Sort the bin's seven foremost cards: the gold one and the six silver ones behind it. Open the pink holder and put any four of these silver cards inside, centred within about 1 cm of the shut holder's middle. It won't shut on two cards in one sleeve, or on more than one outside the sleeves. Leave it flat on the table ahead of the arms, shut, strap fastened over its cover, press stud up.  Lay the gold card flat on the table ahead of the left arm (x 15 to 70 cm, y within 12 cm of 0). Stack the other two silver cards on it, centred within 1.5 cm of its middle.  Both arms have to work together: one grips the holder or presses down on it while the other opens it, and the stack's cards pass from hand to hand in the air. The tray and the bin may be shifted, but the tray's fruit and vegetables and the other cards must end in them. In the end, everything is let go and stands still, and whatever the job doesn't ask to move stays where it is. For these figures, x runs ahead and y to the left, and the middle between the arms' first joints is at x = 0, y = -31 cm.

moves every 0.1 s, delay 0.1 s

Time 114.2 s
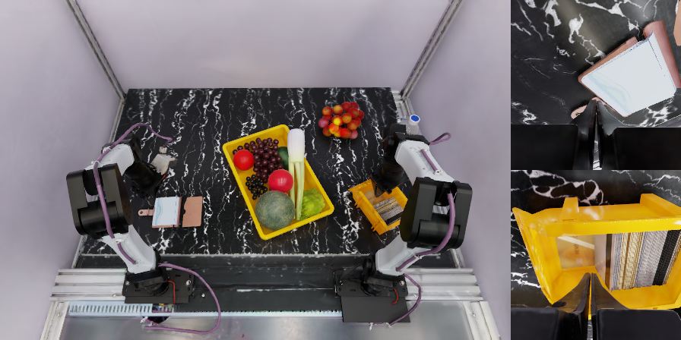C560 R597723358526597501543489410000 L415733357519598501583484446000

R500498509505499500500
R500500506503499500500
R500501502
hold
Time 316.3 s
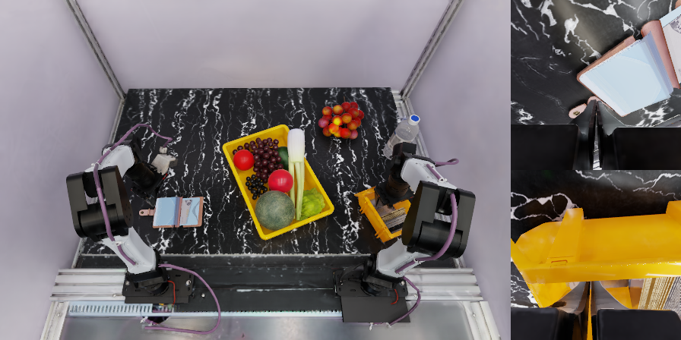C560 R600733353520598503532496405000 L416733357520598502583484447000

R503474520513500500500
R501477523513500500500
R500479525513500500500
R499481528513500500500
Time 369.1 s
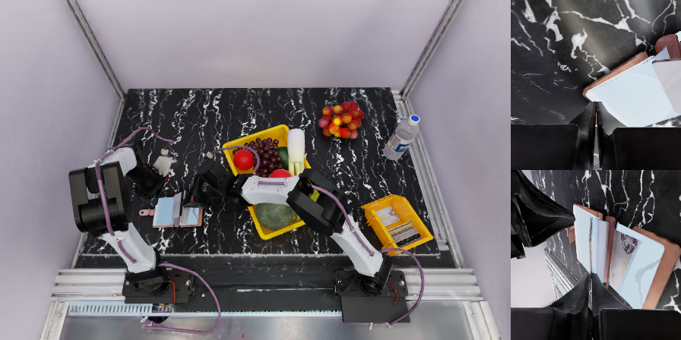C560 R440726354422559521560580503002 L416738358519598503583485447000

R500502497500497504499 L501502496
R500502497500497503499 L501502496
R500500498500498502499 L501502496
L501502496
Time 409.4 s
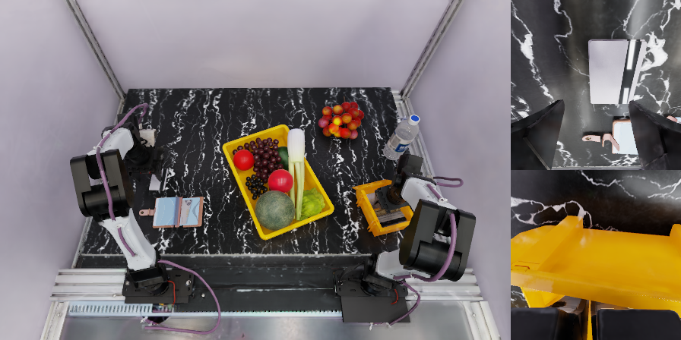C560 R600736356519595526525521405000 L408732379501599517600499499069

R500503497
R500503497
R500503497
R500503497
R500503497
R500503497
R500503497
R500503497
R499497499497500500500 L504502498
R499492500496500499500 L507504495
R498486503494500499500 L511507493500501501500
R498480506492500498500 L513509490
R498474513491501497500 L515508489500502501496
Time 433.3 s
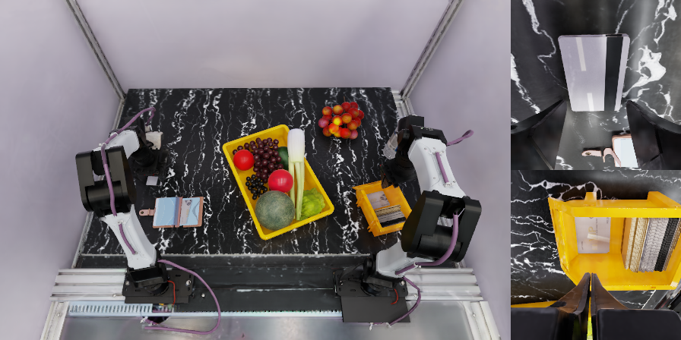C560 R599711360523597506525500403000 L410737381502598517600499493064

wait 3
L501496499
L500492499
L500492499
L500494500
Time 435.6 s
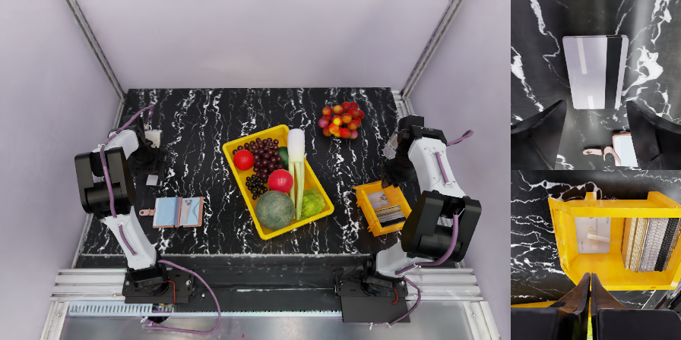C560 R599711360523597506525500403000 L410736382501598519600500493064

L501505498
L500502499
hold
hold
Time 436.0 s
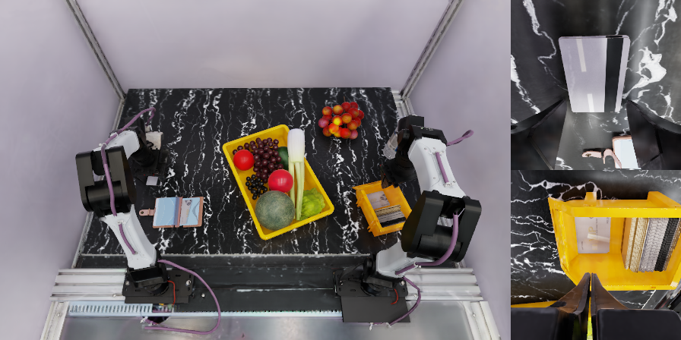C560 R599711360523597506525500403000 L410738381502598518600500493064

hold
L500499503501500500500
L499499505502500501500
L499499505
L499499505
L500499504
L500499503
L500499503
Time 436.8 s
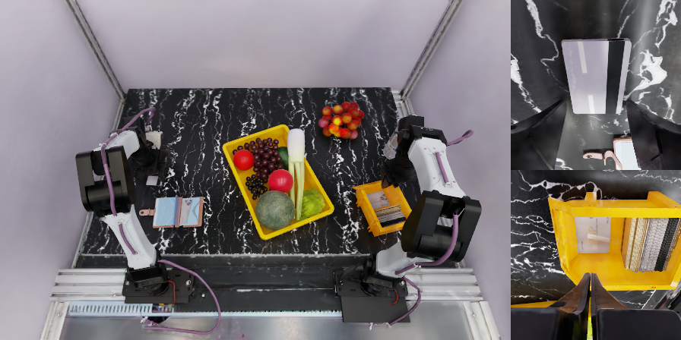C560 R599711360523597506525500403000 L410738382501598519600500493064

L500499502
L500499502
L500499502
L500499502
L500499502
L499499502
L499499502
L499499502
L499499505502500500500
L499499508503500500500
L499499507503500500500
L499499507503500500500
L499499507503500500500
L499499507503500500500
L499499507503500500500
L500499507503500500500
L500499507503500500500
L500499506
hold
L501500497
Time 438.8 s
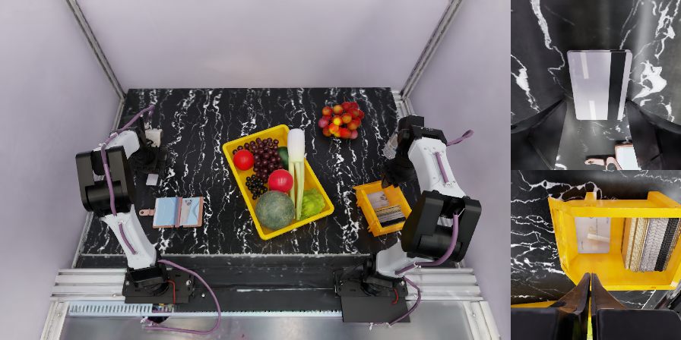C560 R599711360523597506525500403000 L409738385500597523600502493064

L502500496
L502500496
L502500496
L501500496
L501500496
L501500497
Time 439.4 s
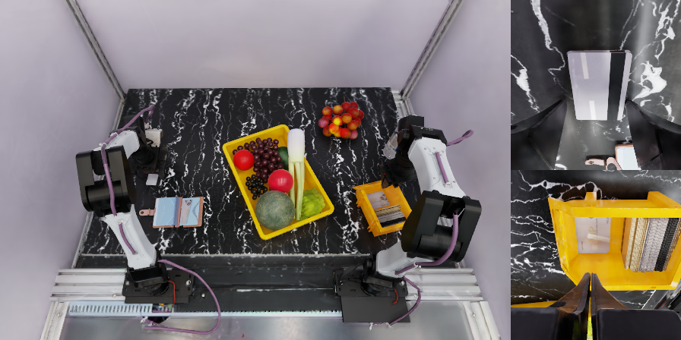C560 R599711360523597506525500403000 L409738384500597522600501493064

L501500498
hold
hold
hold
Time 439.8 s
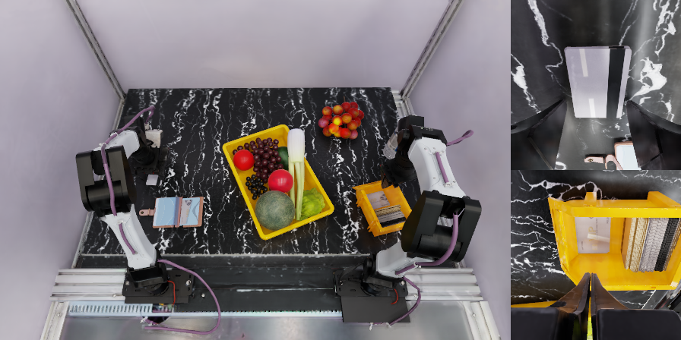C560 R599711360523597506525500403000 L410738384501598521600501493064

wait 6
L500499501501500500492
L500499501501500500492
L500499501501500500493
hold
hold
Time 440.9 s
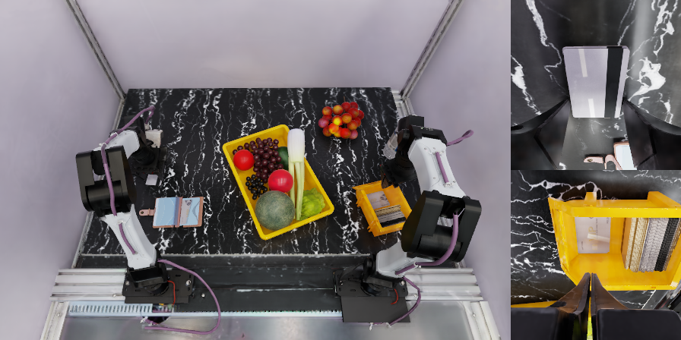C560 R599711360523597506525500403000 L410738384501598521600500493057

hold
L500500501500500501495
L500500500500500501495
hold
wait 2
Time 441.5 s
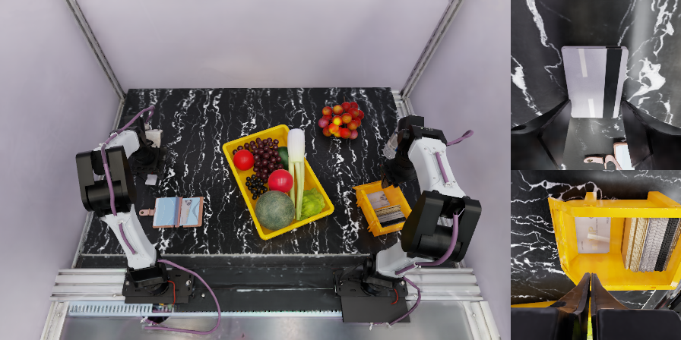C560 R599711360523597506525500403000 L410738384501598521600500493054

hold
L499500500500500501494
L498500500500500501494
L498500499500500500494
L498500499500500500505
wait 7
L500497500
L500495500
L500490499
L500486499
L500481499
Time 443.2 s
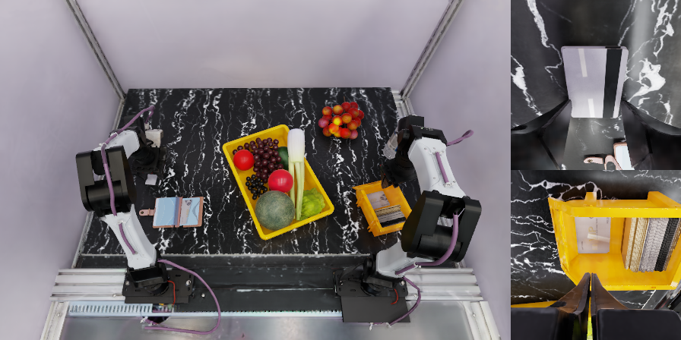C560 R599711360523597506525500403000 L410738384501598521600500493053

L500475500
L500476502
L499479503
L500484502
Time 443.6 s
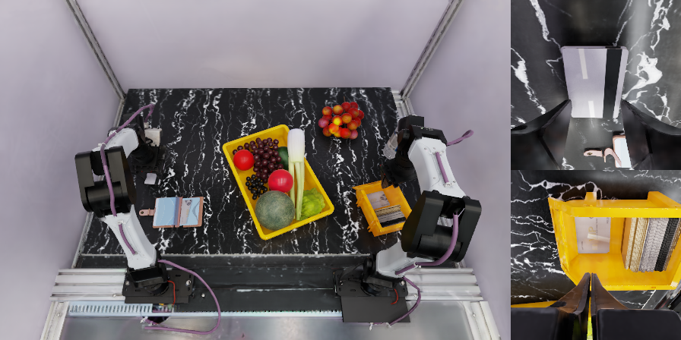C560 R599711360523597506525500403000 L410735383501598520600500493053

L500487500
L500488501
L500487502
L499488503
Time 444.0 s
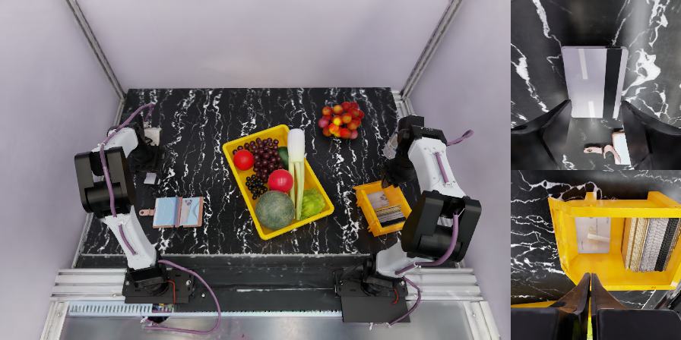C560 R599711360523597506525500403000 L410734383501598520600500493053

L499491503
L500496501
hold
L500502499
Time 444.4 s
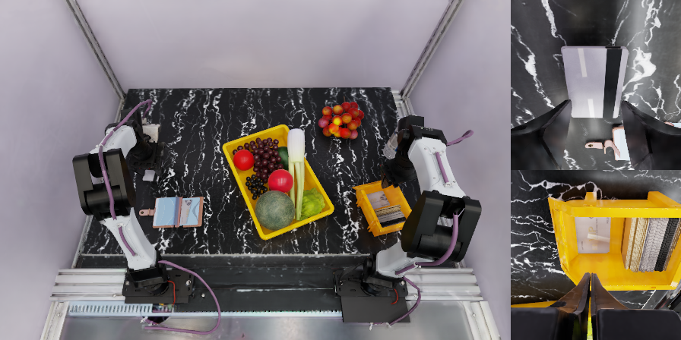C560 R599711360523597506525500403000 L410731384501598522600501493053

L500502499
L500502500
L500502500
L500502500
L500502500
L500502500
L500502500
L500502500
L500506500
L500510500
L500513500
L500517499
L501517498
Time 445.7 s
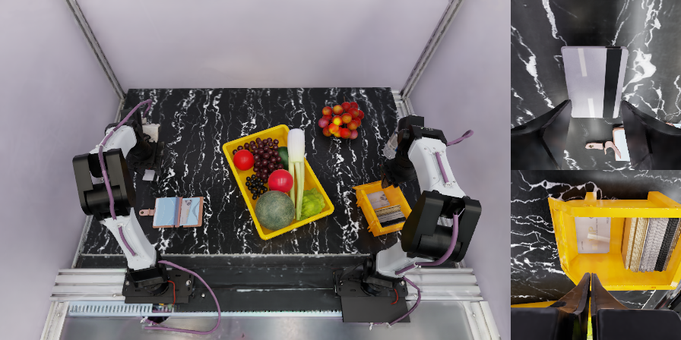C560 R599711360523597506525500403000 L410731385501597523600501493053

L501516496
L501516496
L501517495
L501518495
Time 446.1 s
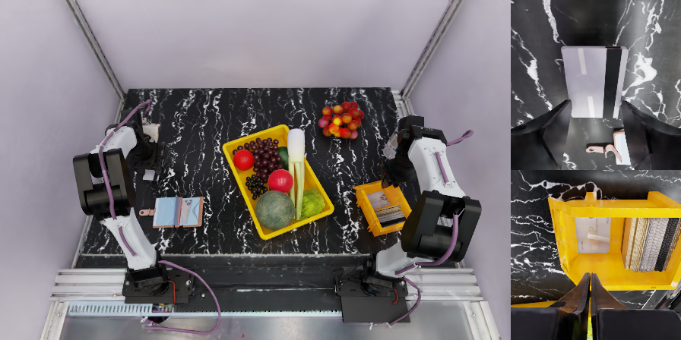C560 R599711360523597506525500403000 L410732385500597524600501493053

L501520494497500500500
L501520494497500500500
L501521494497500500500
L501519495496500500500
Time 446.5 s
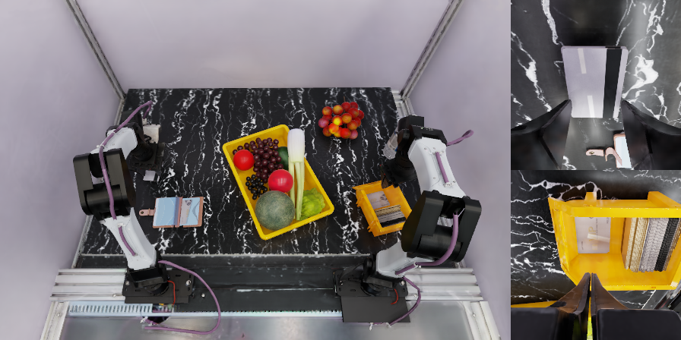C560 R599711360523597506525500403000 L410733385500597524600501493053

L501517495496500500500
L501516495496500500514
L501514495497500500505
L501513495
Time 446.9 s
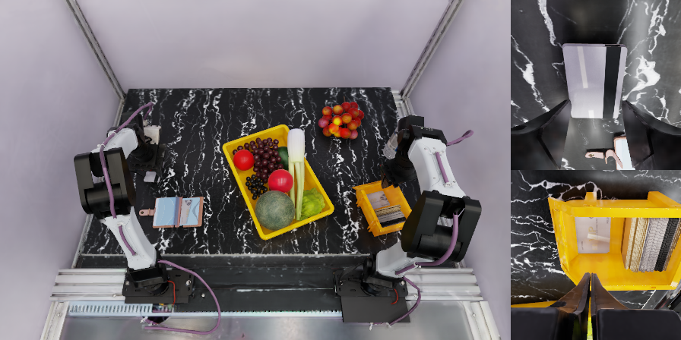C560 R599711360523597506525500403000 L410734385501597524600501493063

L501512495497500500495
L501509495
L501504498
hold
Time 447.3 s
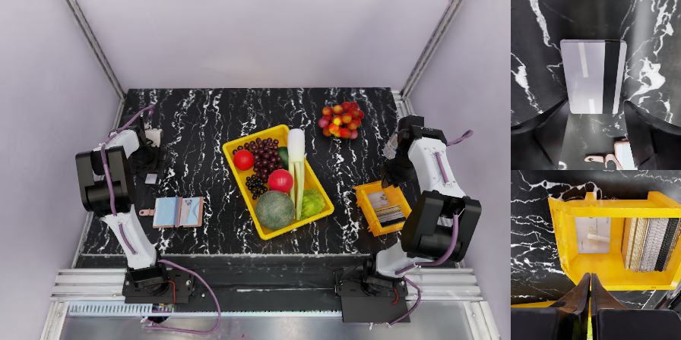C560 R599711360523597506525500403000 L410737384501598521600501493059

L500499500500500500509
L500499500500500500509
L500499500500500500507
hold
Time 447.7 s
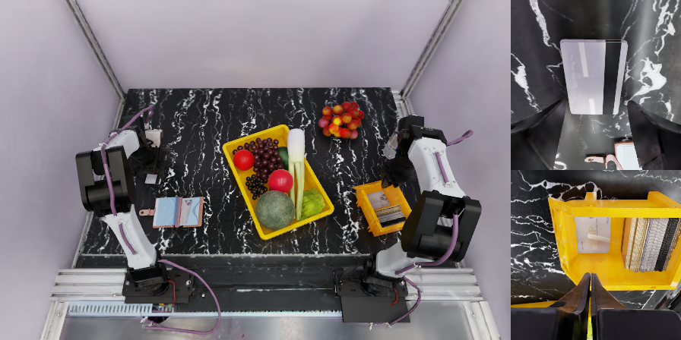C560 R599711360523597506525500403000 L410737384500598521600501493066

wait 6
L500499500500500500495
L500499500500500500495
hold
hold
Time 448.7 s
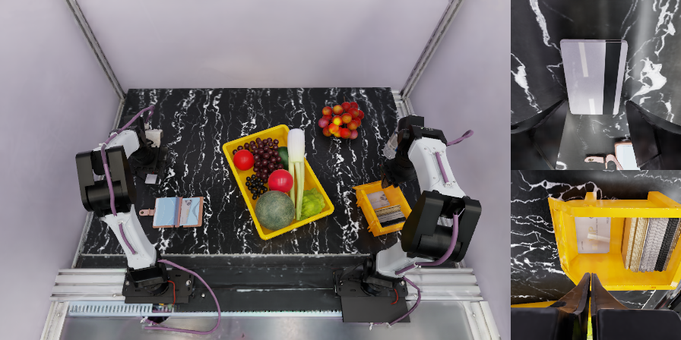C560 R599711360523597506525500403000 L410737384500598521600501493063

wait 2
L500499500500500500494
L500499500500500500494
L500499500500500500495
hold
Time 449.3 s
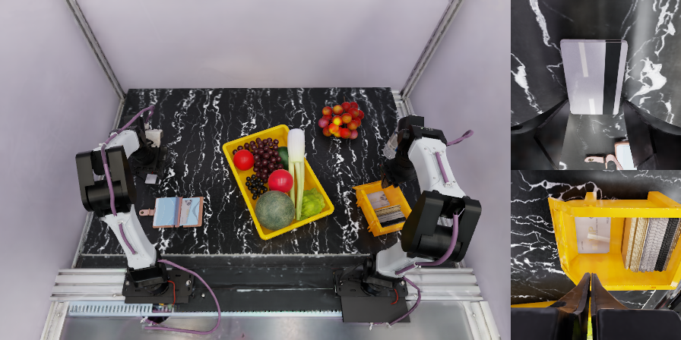C560 R599711360523597506525500403000 L410737384500598521600501493057

hold
hold
L500499500500500500495
L500499501501500500495
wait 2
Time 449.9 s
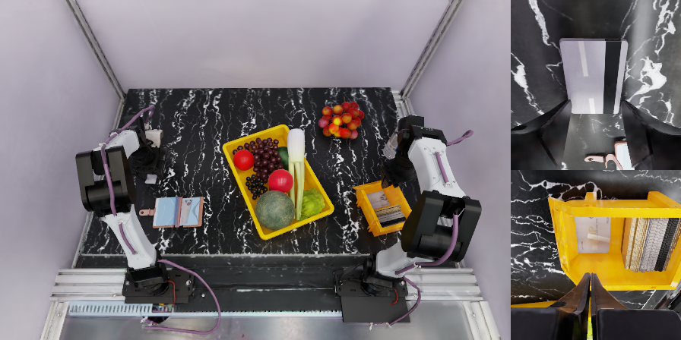C560 R599711360523597506525500403000 L410737383501598521600501493054

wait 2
L500499501501500500494
L500500501501500500494
L500500501501500500495
hold
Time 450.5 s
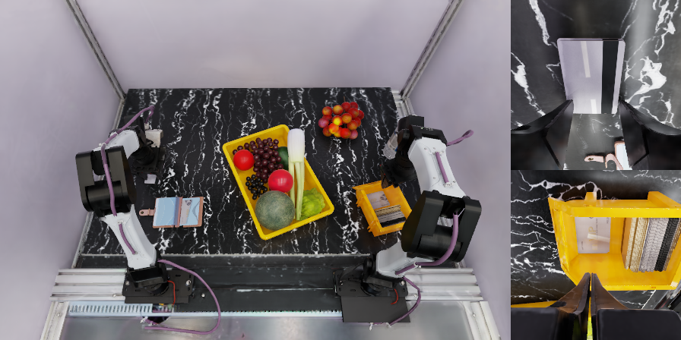C560 R599711360523597506525500403000 L410737384500598521600501493049

hold
hold
L500500500
hold
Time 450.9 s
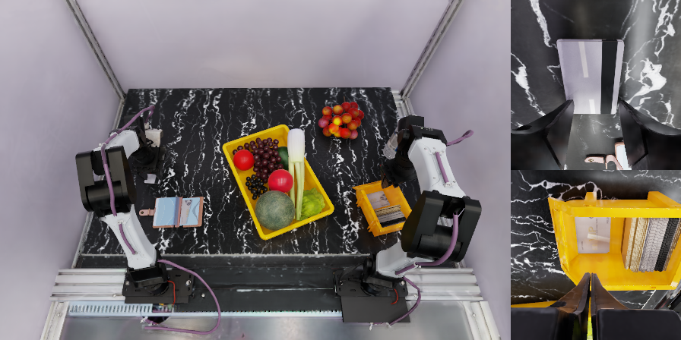C560 R599711360523597506525500403000 L409737384500598522600501493048

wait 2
L500497500
L500494500
L500491500
L500489500
L500489500
L500489500
L498490499498501500517
L495490497496501500517
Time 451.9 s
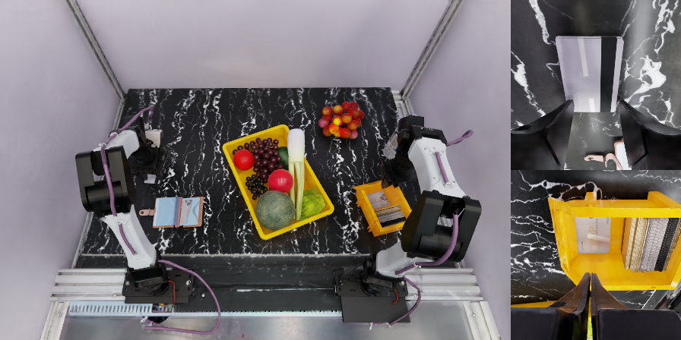C560 R599711360523597506525500403000 L410737383501598521600501493050

L495490498496501500513
L495491501
L495496501
L495499500
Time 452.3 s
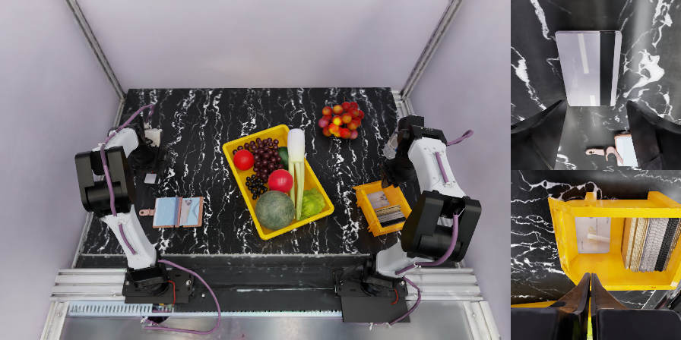C560 R599711360523597506525500403000 L410736383501598519600501491065

L495501501
L495503501
L495504501
L495506501
L495507501
L495509501
L495509500
L496509500
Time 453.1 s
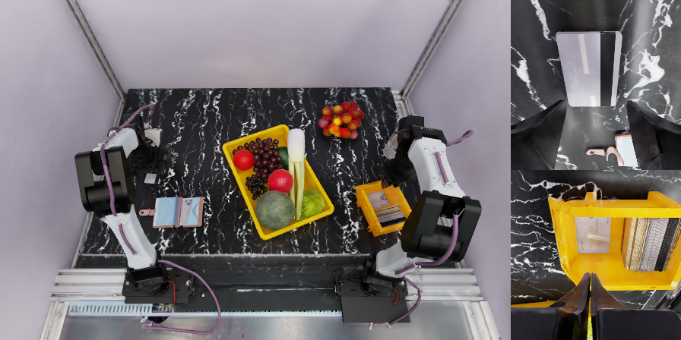C560 R599711360523597506525500403000 L409736383501598519600501491065

L496509499
L496509498497499500500
L496509498497499500500
L496509497497499500500
L496508498
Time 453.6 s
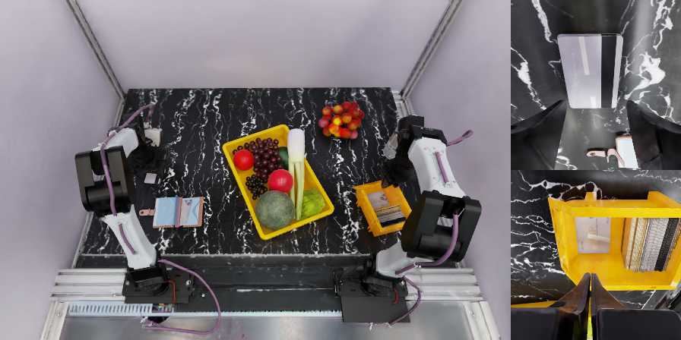C560 R599711360523597506525500403000 L409736383501598519600501491065

L497504499
hold
hold
hold
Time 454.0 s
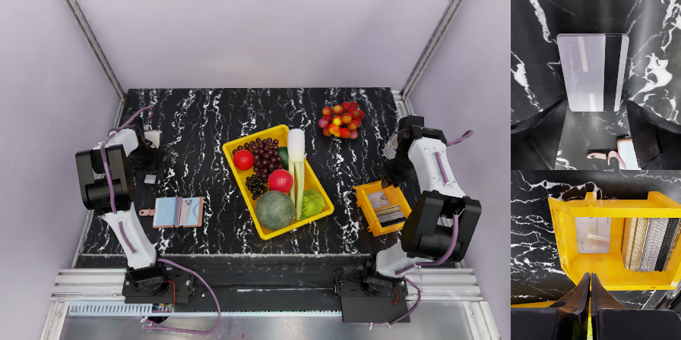C560 R599711360523597506525500403000 L409738382501598517600500492065

L499499501500500501500
L500498501500500503500
hold
hold
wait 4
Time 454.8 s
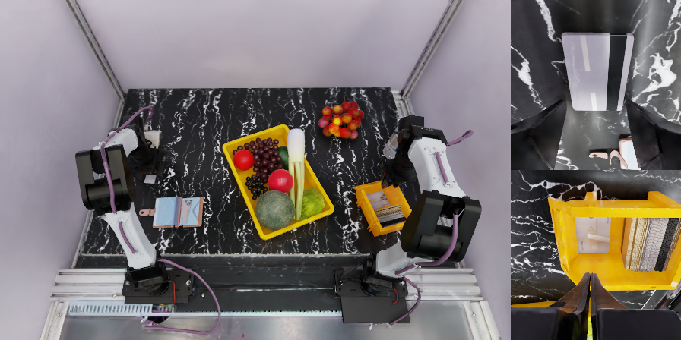C560 R599711360523597506525500403000 L408738382499599517600502492065

hold
L501499501501500500496
hold
hold
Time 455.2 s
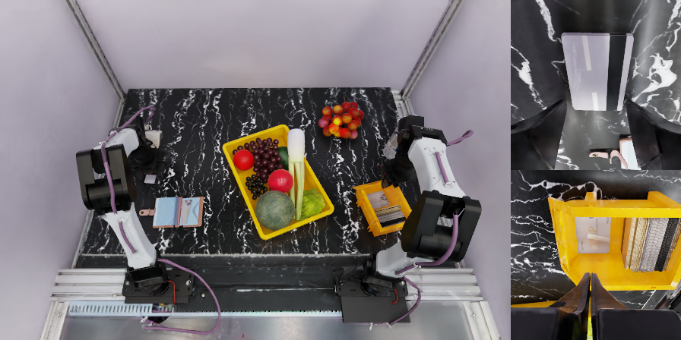C560 R599711360523597506525500403000 L408738382498599517600503492063

hold
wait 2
L501500501501500499494
L501500501501500499494
hold
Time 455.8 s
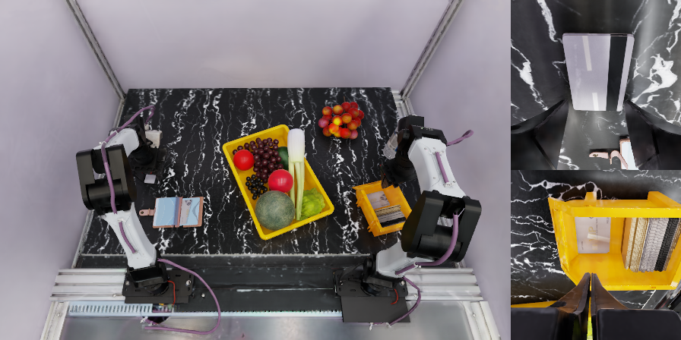C560 R599711360523597506525500403000 L408738383498598517600504492059

L501500498
L501500498
L501500498
L501500498
L501500498
L501500498
L501500498
L502500498
L502500498
L502500498
L501500498
L501500498
hold
L501500499499500500494
L500500499499500500494
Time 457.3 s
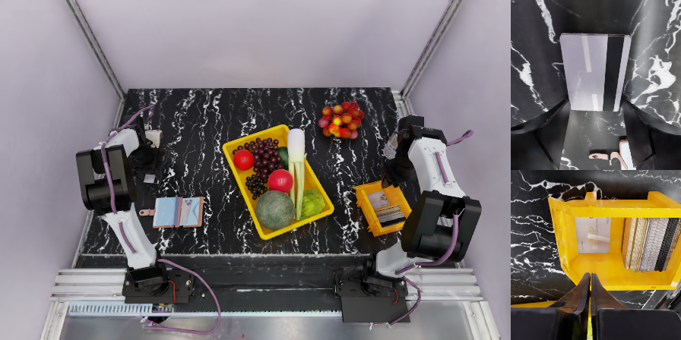C560 R599711360523597506525500403000 L408738383498598518600503492056

hold
hold
hold
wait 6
L499500502
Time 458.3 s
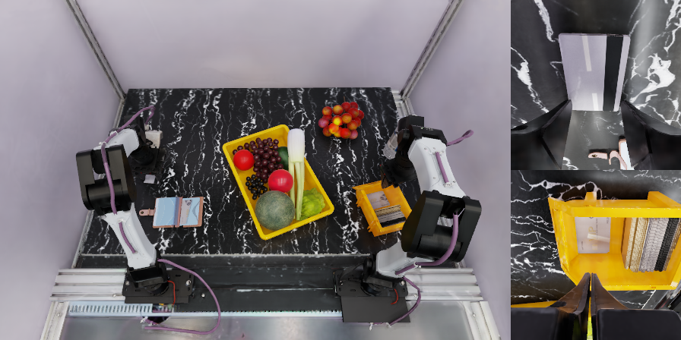C560 R599711360523597506525500403000 L408738383499598517600503492053

L499499502
L499499502
L499500502
hold
L499500502
L499500502
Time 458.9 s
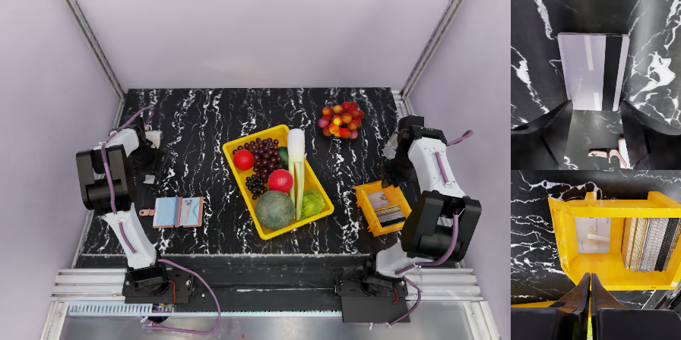C560 R599711360523597506525500403000 L408737382498599517600503492051

L499500502
L499500502
L499500502
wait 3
L500498501
L500495501
L500492501
L500490499
L501492497
L501494496
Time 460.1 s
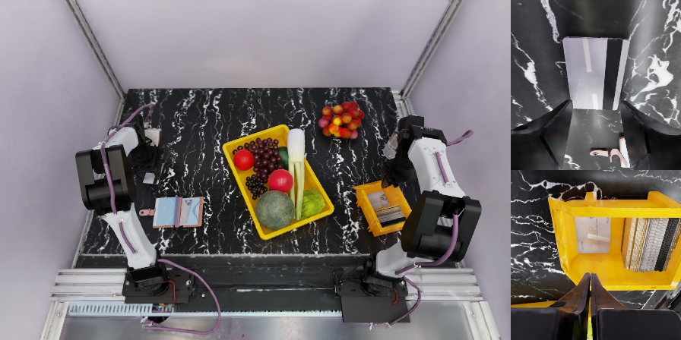C560 R599711360523597506525500403000 L408736384498598518600503492051

L499495496500502499514
L497495496500503499514
L498495497500503499511
L499496497500503499500
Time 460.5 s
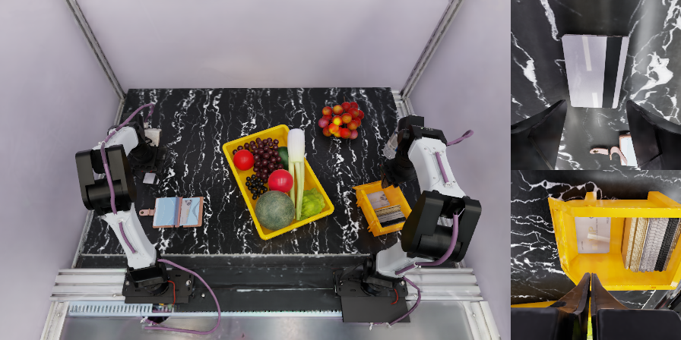C560 R599711360523597506525500403000 L408736383498599517600503492064

L499498497
L499499498
L499501498
L499503498
L499505498
L499507498
L499507498
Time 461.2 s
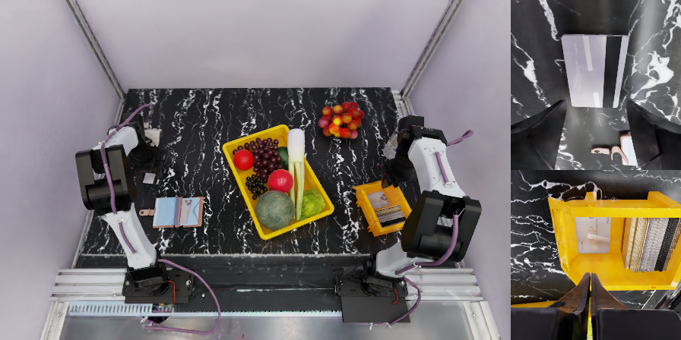C560 R599711360523597506525500403000 L408736383498598517600504491064

L500507497
L500507495
L500507494
L500507494
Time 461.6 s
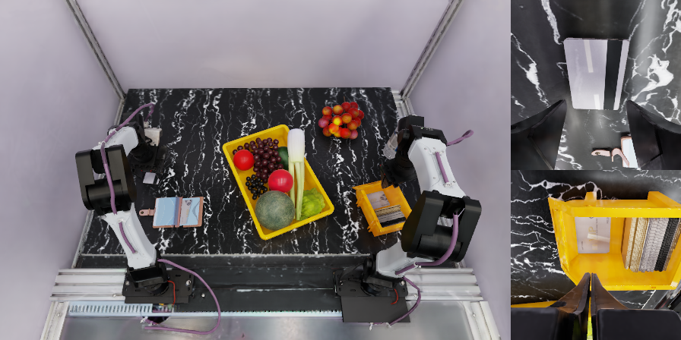C560 R599711360523597506525500403000 L408736384498598518599504491064

L500507494
L501507494
L501505495
L501503498
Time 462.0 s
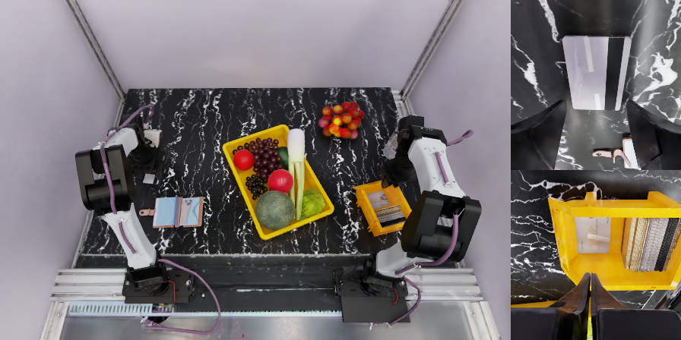C560 R599711360523597506525500403000 L407737383498598518599503490064

hold
hold
L501501500500500498500
hold
